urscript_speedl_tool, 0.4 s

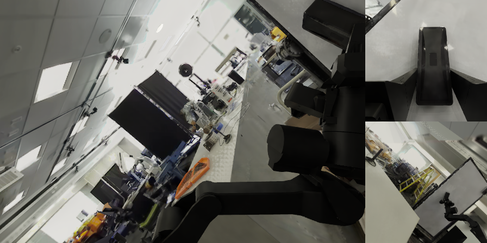R 237 141 323, 83 -51 21, -10 -50 -86, 44. Camera 342, -8 7 99, 65 76 0

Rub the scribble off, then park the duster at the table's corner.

speedl(in_tool([0.002, -0.049, -0.002, -0.01, 0.00, 0.00]), a=5)
rq_move(255)
